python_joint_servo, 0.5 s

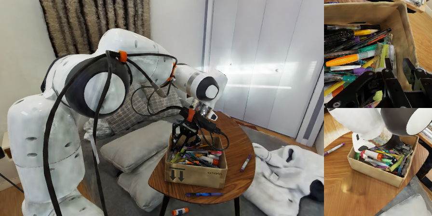R joints 4 6 -17 -110 11 86 -31, 437 -55 107, -46 27 -84, -17 91 38, 19. Camera -60 -333 586, 73 52 -45, 57 -82 -3
arm.servo_j([0.062, 0.097, -0.305, -1.924, 0.199, 1.502, -0.542])
arm.gripper.move(0.019)

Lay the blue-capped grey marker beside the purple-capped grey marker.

arm.servo_j([0.077, 0.099, -0.289, -1.983, 0.178, 1.567, -0.573])
arm.gripper.move(0.020)
